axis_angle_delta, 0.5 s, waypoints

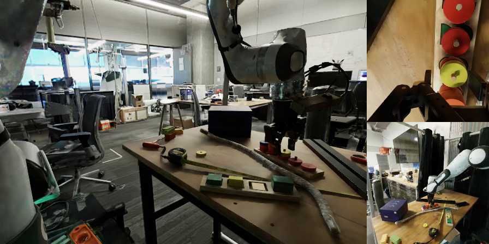R 671 -68 40, 12 -2 -99, -93 34 -12, 48. Camera 62 -300 259, 63 75 -21, 76 -65 -2

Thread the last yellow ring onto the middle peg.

position: -4.6 6.2 5.0; rotation: 0.07 0.62 -0.78 4.0; gripper: 5.5
